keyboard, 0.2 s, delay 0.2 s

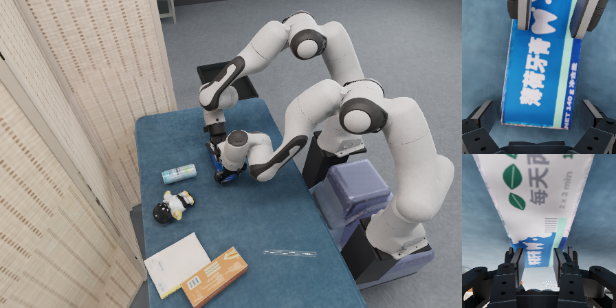R -37 1050 877, 21 67 -71, 94 6 33, 30. L -10 1093 799, -10 98 20, 89 0 47, 80. Camera 1116, 0 76 65, 100 0 0

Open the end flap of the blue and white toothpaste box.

L> d3 f3 w1
